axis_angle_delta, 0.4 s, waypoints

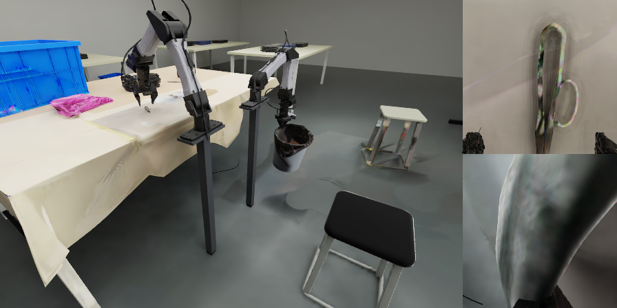R -54 -558 503, 3 -8 -100, -90 44 -6, 4. L 427 160 789, 31 -12 -95, -43 -90 -3, 62. Camera -564 879 1143, 47 -73 -50, -84 -54 0

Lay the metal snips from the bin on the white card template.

right position: -0.6 11.4 -15.5; rotation: 0.62 0.44 0.65 10.9; gripper: 0.0
left position: 0.7 -1.4 -3.3; rotation: -0.44 -0.25 -0.86 5.5; gripper: 6.2
